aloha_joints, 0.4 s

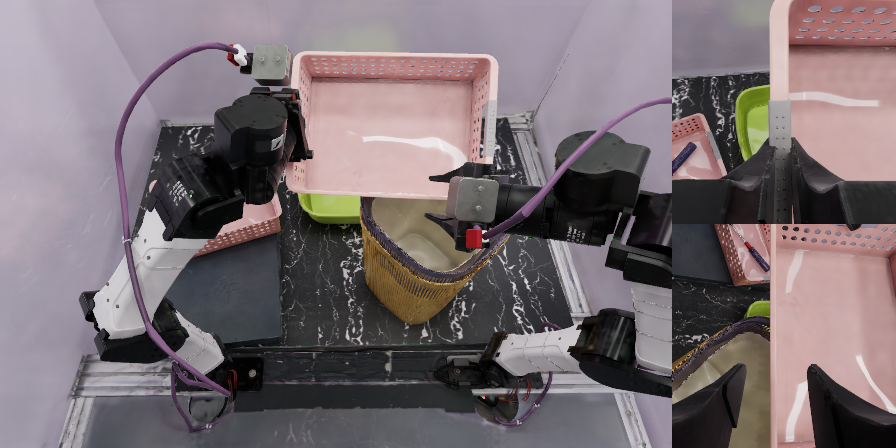R joints 55 72 129 -77 -10 -46, 131 -100 494, 38 86 -34, 76 -8 65, 46. L joints -55 87 128 -57 -44 -16, 278 91 498, 97 -19 -18, -17 -98 11, 10. Camera -181 25 951, 51 1 -86, -1 -100 -2
[-0.969, 1.513, 2.242, -0.988, -0.762, -0.287, 0.11, 0.964, 1.254, 2.258, -1.347, -0.182, -0.808, 0.50]

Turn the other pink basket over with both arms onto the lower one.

[-0.967, 1.521, 2.246, -0.986, -0.757, -0.291, 0.00, 0.976, 1.256, 2.252, -1.348, -0.192, -0.815, 0.49]
